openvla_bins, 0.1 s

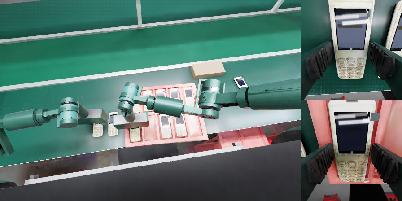R -86 142 763, 0 40 92, 99 -10 4, 56. L -294 126 790, 0 40 92, 100 -7 3, 55. Base. Head -8 66. Camera 800, 0 -40 -91

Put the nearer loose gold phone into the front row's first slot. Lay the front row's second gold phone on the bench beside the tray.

128 128 129 128 128 128 141 128 128 128 128 128 128 140 128 128 128 128 128
